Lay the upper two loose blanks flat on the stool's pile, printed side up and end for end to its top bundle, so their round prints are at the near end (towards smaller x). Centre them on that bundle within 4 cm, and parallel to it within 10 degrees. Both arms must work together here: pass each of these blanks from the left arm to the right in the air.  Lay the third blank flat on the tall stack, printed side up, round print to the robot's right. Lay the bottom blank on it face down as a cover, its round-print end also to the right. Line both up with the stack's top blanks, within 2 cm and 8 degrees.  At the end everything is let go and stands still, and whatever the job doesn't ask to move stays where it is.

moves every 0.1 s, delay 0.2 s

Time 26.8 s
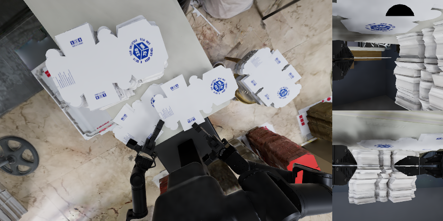C604 R532675192426500567500400500002e635612149 L493675196546500589500400500013e464643060

R509500505500502500500 L497501496500500500509
R519499511500505500500 L493500492
R527499515500507500500 L490500490
R531499518500507500500 L489500487
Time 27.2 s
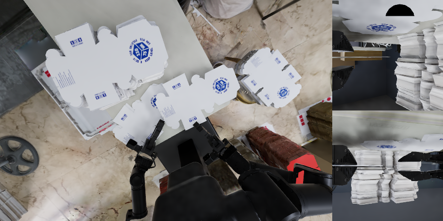C604 R536675194428500570500400500002e636611149 L492675195546500589500400500028e463642059

R532500518500507500500 L489499486500500501500
R531500518501508500500 L489500486
R531500517500508500500 L487500486500498502500
R532501518500509500500 L486500486499498502500
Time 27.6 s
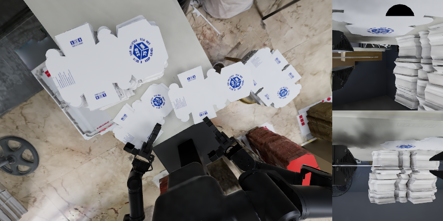C604 R548675201437500577500400500002e637607150 L488675189546500589501400500028e461639056

R532501518500509500500 L487501484499498502500
R521501512500506500500 L490500490
R521502512500507499500 L490501489500498503500
R528503516500510500500 L486500485500497504500
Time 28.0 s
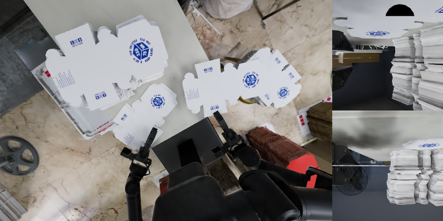C604 R560676208446501584500400501002e638604149 L483676184543502590503400501028e460634051

R533503519500511500500 L484501482499497504500
R521502512500506499500 L490501488
R521501512500507499500 L489501488499498502500
R528503516500510500500 L486501485499497503500
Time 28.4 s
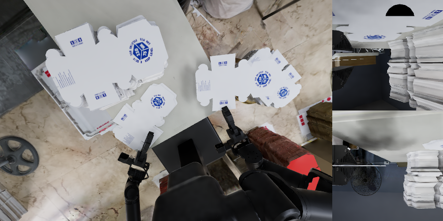C604 R572677215458502591499400502002e638603147 L478676178539504592508400501028e460628047

R532503518500511500500 L484502482499496504500
R521502512500507500500 L489500488500498503500
R521503511500508500500 L489501488499498503500
R529506515499511500500 L485501485499497504500
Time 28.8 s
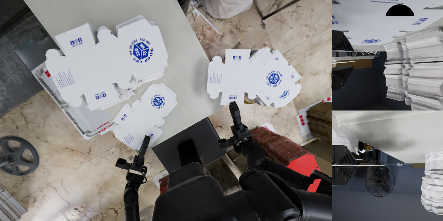C604 R581679220468503595500400503002e637603145 L473677172536506593511401503028e461623044

R533507518500512499500 L484502481499496504500
R519504512500507499500 L490501489500498503500
R519507510500508500500 L489500489499498503500
R527512512499511500500 L485500485499497504500
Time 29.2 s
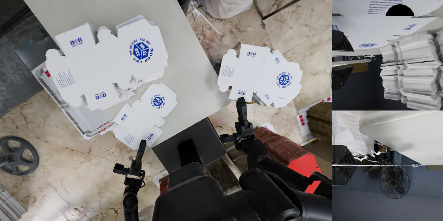C604 R591681225482504598499400504002e636604143 L468677167532509594516401504028e461618041

R531515514499512500500 L483502481499496504500
R518508509500507500500 L489501489500497502500
R517511508500507500500 L489502489499497502500
R524518509499511500500 L486501485499497504500
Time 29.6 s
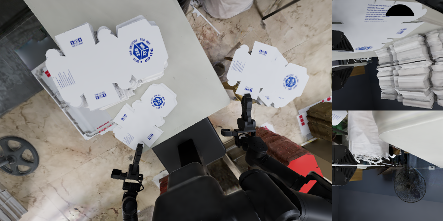C604 R602687229496506600500400506002e633609141 L462677161526511596520402506028e463613039

R529521511499513500500 L483503481499496504500
R518512508500508501500 L489502488499497503500
R517514507500507501500 L489503488499498503500
R523521506499510500500 L486502485499497503500
